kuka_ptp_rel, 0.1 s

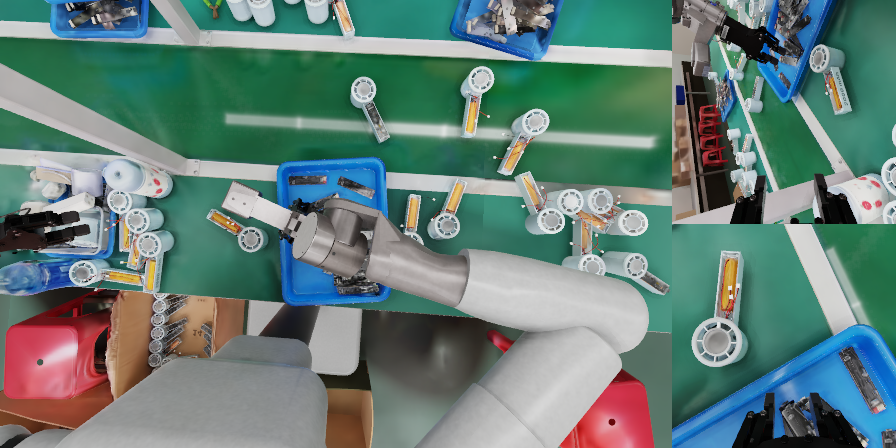R joints 78 45 -95 -124 92 57 -19, 315 -17 102, 16 40 -90, 92 -38 -1, 33. L joints -25 123 60 -110 32 -60 31, 272 315 245, 32 -81 -50, -40 36 -84, 45. Camera 287 -134 726, 3 2 -100, 7 -100 -2

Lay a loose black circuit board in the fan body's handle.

R: PTP_REL {A1 2.61, A2 1.43, A3 -2.44, A4 1.15, A5 -3.34, A6 -0.84, A7 5.49}
R: GRIP(32.0)
L: GRIP(45.7)
